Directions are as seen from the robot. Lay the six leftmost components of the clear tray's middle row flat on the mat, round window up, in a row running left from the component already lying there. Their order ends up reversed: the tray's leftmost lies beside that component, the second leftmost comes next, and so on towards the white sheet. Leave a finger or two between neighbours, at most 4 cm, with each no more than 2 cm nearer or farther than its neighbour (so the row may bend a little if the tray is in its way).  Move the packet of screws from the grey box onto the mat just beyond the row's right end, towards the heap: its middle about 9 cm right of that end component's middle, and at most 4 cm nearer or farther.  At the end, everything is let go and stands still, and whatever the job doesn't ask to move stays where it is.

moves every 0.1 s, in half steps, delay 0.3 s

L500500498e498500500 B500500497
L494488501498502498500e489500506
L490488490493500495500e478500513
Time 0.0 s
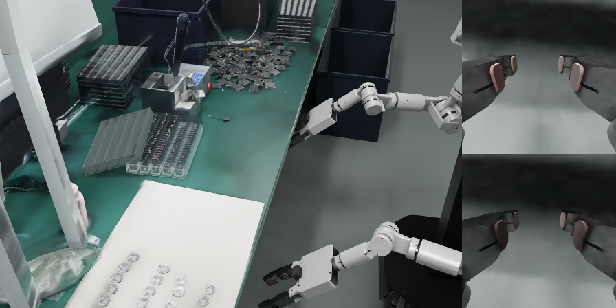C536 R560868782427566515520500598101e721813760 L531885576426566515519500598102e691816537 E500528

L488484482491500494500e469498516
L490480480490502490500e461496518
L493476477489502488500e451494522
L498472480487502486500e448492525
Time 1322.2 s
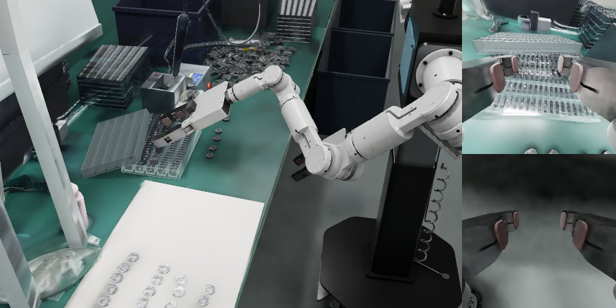C536 R576900771427567515519499598101e710772723 L442775658418556514512493599101e565743573 E500528

L500504500
hold
L500504500
L500506502
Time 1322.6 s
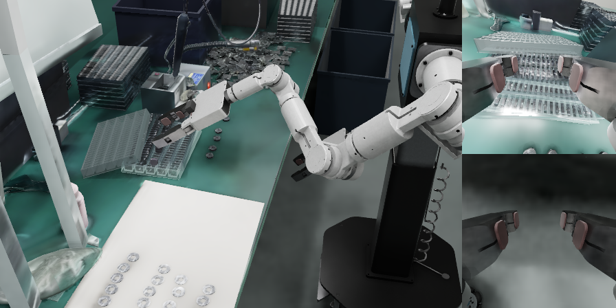C536 R576900771427567515519499598101e710772723 L442774658418556514511491599101e566743573 E500528

L500504500
hold
L500502500
L500504502
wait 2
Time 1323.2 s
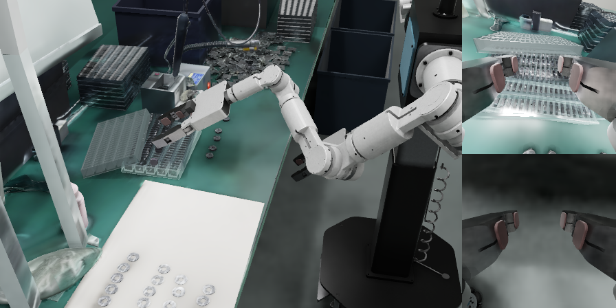C536 R576900771427567515519499598101e710772723 L442774658418556514511491599101e566743573 E500528

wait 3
L498502500
L496502501
hold
L498502500
L496502501
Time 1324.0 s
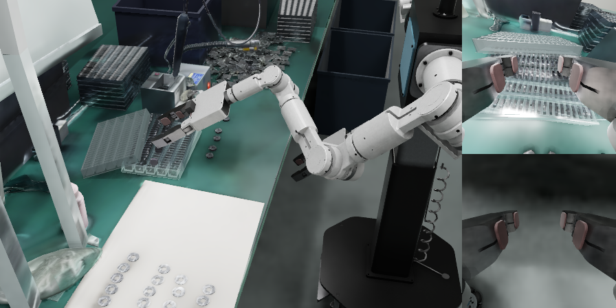C536 R576900771427567515519499598101e710772723 L441775658418556514511491599101e566743573 E500528

hold
L498502500
L498502500
L496502501
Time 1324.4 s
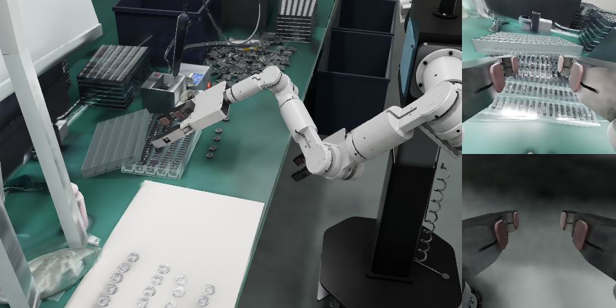C536 R576900771427567515519499598101e710772723 L441775658418555514511491599101e566743573 E500528

L496502501
L498502500
hold
hold
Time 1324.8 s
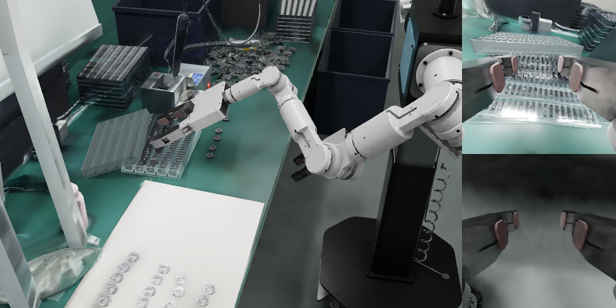C536 R576900771427567515519499598101e710772723 L440775658418555514511491599101e565742573 E500528

L502500500
L504498499
hold
hold
L498502500
L496504501
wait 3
L502498500
L504498497
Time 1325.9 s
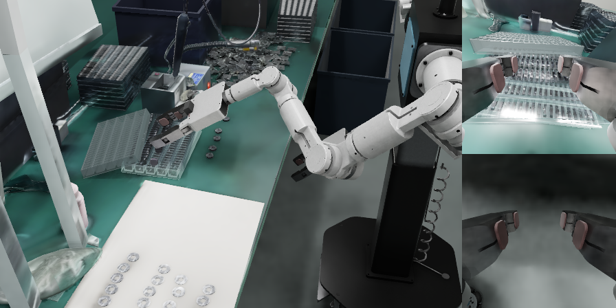C536 R576900771427567515519499598101e710772723 L440775658418555514511491599101e566742573 E500528

hold
hold
L498502500
L496502501
L496502501
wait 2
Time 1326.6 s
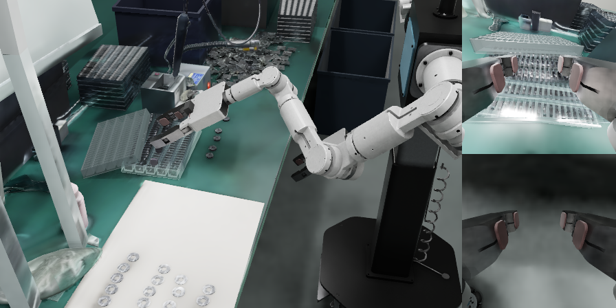C536 R576900771427567515519499598101e710772723 L440775658418555514511491599101e566743573 E500528

L502498500
L504496499
hold
hold
L498502500
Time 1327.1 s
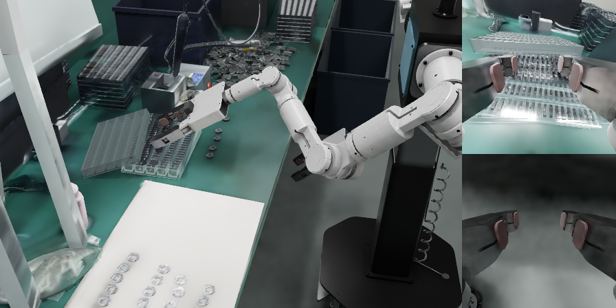C536 R576900771427567515519499598101e710772723 L440775658418556514511491599101e565742573 E500528

L496504501
hold
hold
hold
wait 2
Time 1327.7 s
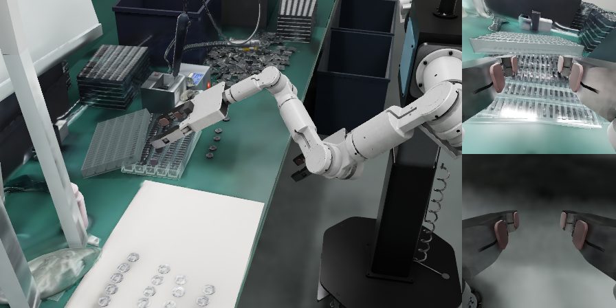C536 R576900771427567515519499598101e710772723 L440775658418556514511491599101e565742573 E500528

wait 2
L500498500
hold
L498494502
L494490503
L492488502
L492486502
L494484501
L494482499
L500488500
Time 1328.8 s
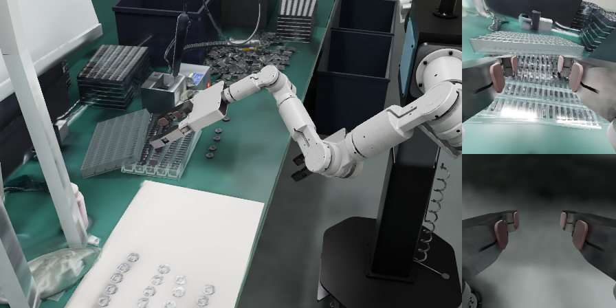C536 R576900771427567515519499598101e710772723 L439775658419556514511491599101e565741574 E500528

L504494499
L504498499
L504498501
L504496501
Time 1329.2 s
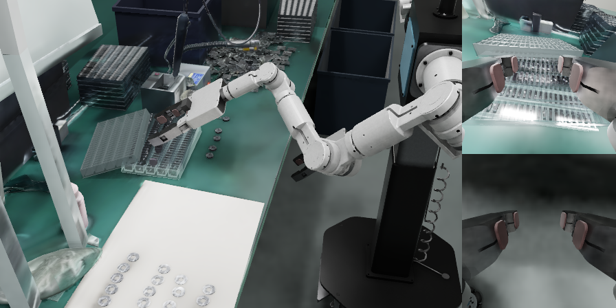C536 R576900771427567515519499598101e710772723 L439773658418556513510491599101e564740574 E500528

L504496499
L504498499
L504500499
L504500499
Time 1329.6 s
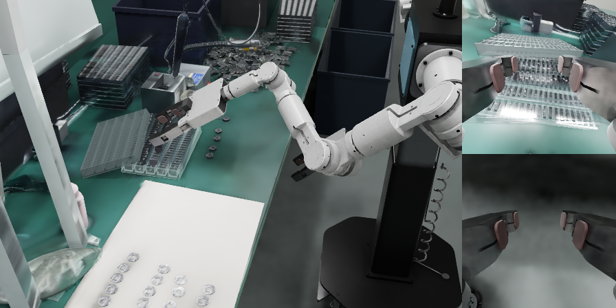C536 R576900771427567515519499598101e710772723 L440772658419556514510490599101e564740574 E500528

L506500499
L506498501
L504500499
hold
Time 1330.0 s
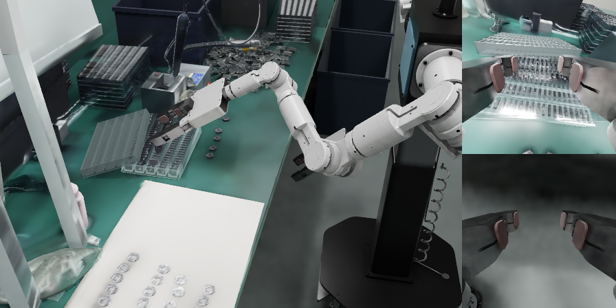C536 R576900771427567515519499598101e710772723 L441773658419557514510490599101e565741574 E500528

hold
hold
hold
L500500502
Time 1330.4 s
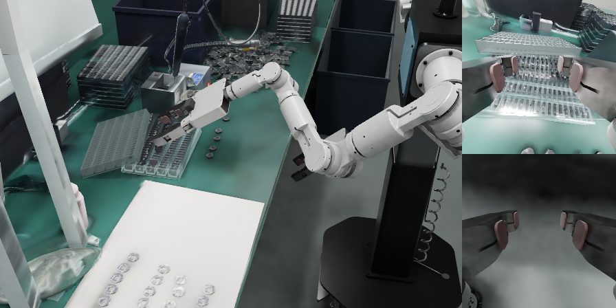C536 R576900771427567515519499598101e710772723 L441773658419556514510491599101e565742574 E500528

L500502502
L500504500
L500506500
L500506502
L500506500
hold
L500504500
L500504500
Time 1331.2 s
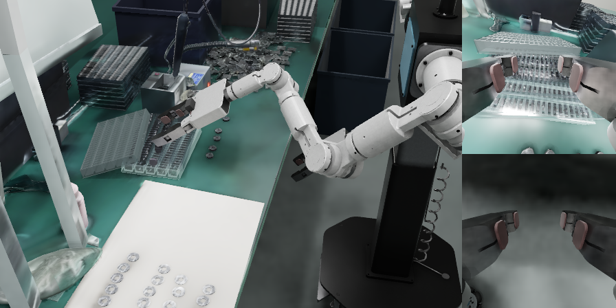C536 R576900771427567515519499598101e710772723 L442773658419556514511491599101e565742574 E500528

L500506500
L500504500
L500504500
L500506500
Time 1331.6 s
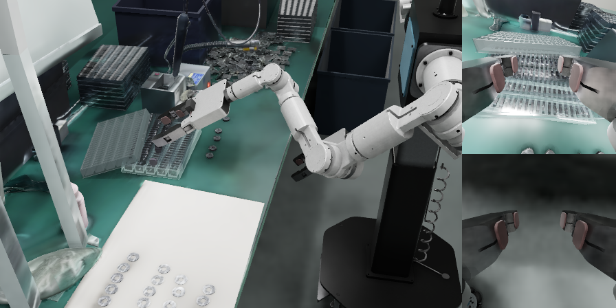C536 R576900771427567515519499598101e710772723 L442774658419556514511491599101e565742573 E500528

hold
hold
hold
hold
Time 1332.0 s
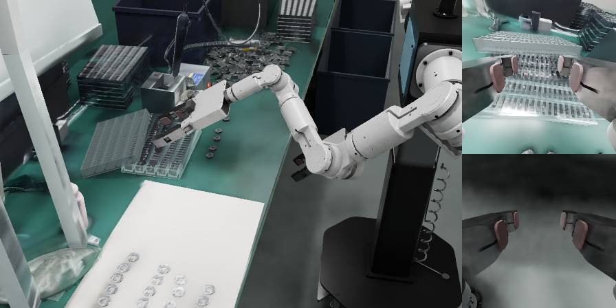C536 R576900771427567515519499598101e710772723 L441774658418556514511491599101e566743573 E500528

L498502500
L498504500
L498504502
L496502501
L496502501
L496502501
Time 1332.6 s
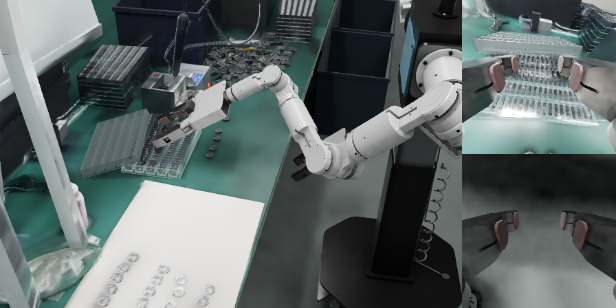C536 R576900771427567515519499598101e710772723 L441774658418556514511491599101e566742573 E500528

hold
L496502501
L496502501
L496504501
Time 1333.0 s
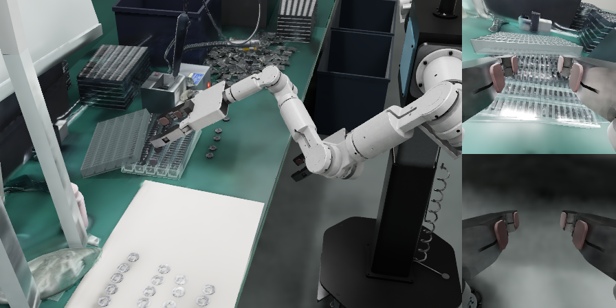C536 R576900771427567515519499598101e710772723 L440775658418555514511491599101e565742573 E500528

L496504501
hold
hold
hold
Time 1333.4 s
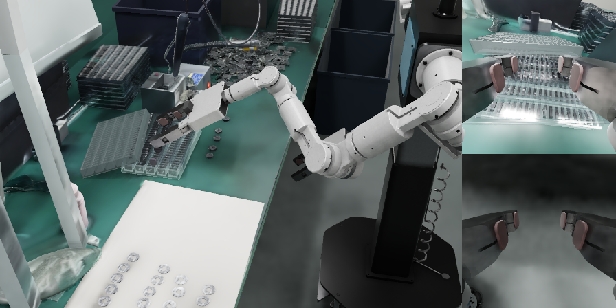C536 R576900771427567515519499598101e710772723 L439775659418555514511492599101e565742573 E500528

L502500500
L504500499
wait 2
L498502500
L496504501
hold
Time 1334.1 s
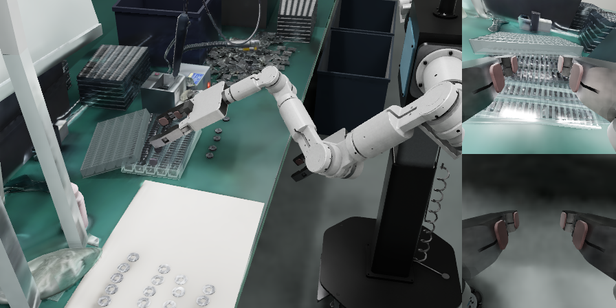C536 R576900771427567515519499598101e710772723 L440775659418555514511491599101e565742574 E500528

hold
hold
L502500500
L504500499
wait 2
L498502502
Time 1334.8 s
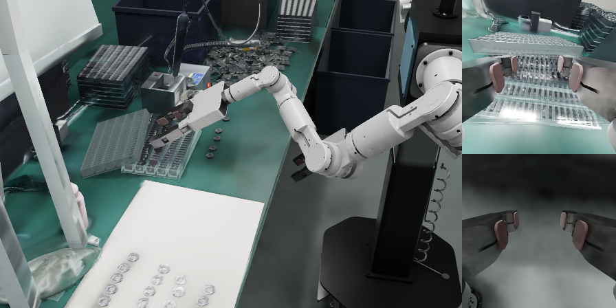C536 R576900771427567515519499598101e710772723 L440775659418555514511491599101e565742574 E500528

L496502503
hold
hold
hold
L502500500
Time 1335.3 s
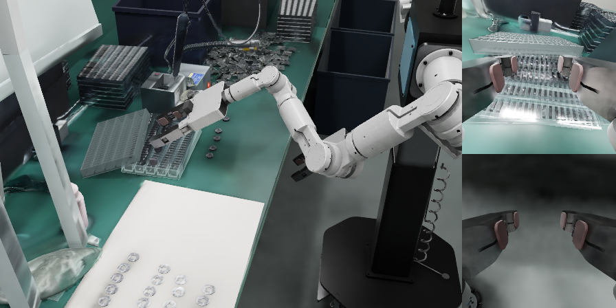C536 R576900771427567515519499598101e710772723 L439775659418555514511492599101e565742574 E500528

L504500499
hold
hold
L498502500
L496502501
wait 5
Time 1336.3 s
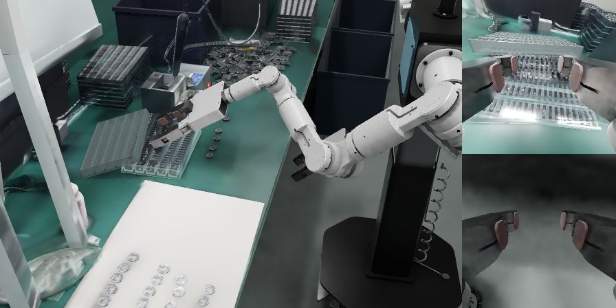C536 R576900771427567515519499598101e710772723 L439775659418555514511491599101e565742574 E500528

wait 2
L502500500
L504502499
L500496500
L496492501
L494488501
L492484502
L494484501
L496484501
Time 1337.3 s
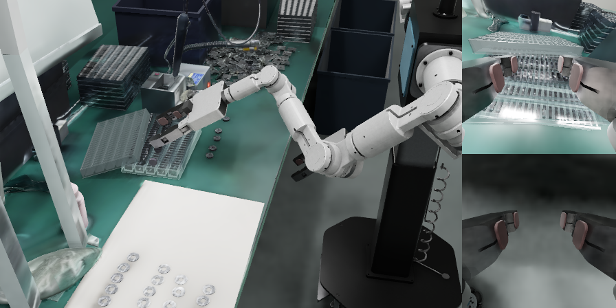C536 R576900771427567515519499598101e710772723 L439775659418556514511491599101e565741574 E500528

L500490500
L504494499
L504496501
L504498499
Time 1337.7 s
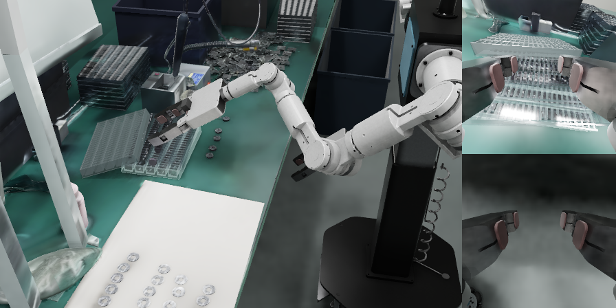C536 R576900771427567515519499598101e710772723 L438773659418556514510491599101e564740574 E500528

L506498499
L504498499
L504498499
L506498501
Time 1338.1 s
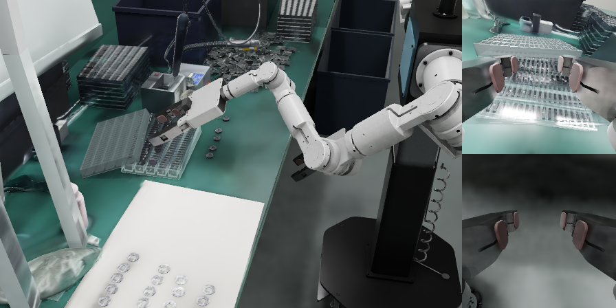C536 R576900771427567515519499598101e710772723 L439772658419556514510491599101e564740574 E500528

L504500501
L504502499e497498493
L506500499
L504498499
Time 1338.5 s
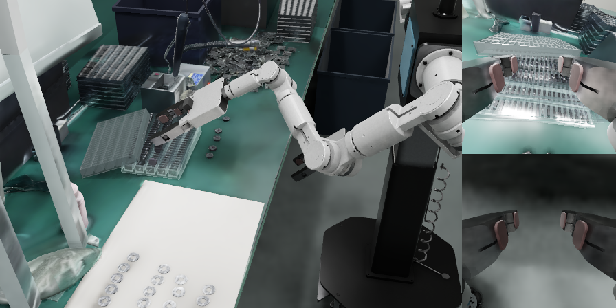C536 R576900771427567515519499598101e710772723 L440773658419557514510490599101e564740574 E500528

L502500500
hold
hold
hold
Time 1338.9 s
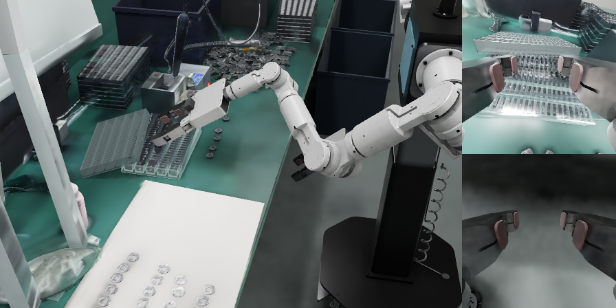C536 R576900771427567515519499598101e710772723 L441773658419557514511491599101e564741573 E500528

hold
L500500502
L502504500
hold
L500504500
L500504500
L500504500
L500504500
